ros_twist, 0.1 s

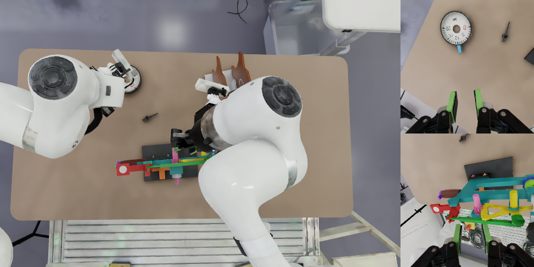R 498 4 320, -19 40 -90, -14 -91 -38, 29. L 642 239 240, 13 9 -99, -74 -66 -16, 25. Camera 476 10 1020, 8 -6 -99, 0 -100 6

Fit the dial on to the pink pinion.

right_twist: {linear: {x: 0.006, y: 0.021, z: -0.129}, angular: {x: -0.07, y: 0.03, z: 0.56}}
right_gripper: {position: 0.029}
left_twist: {linear: {x: 0.078, y: 0.019, z: -0.048}, angular: {x: -0.26, y: 0.35, z: 0.12}}
left_gripper: {position: 0.025}
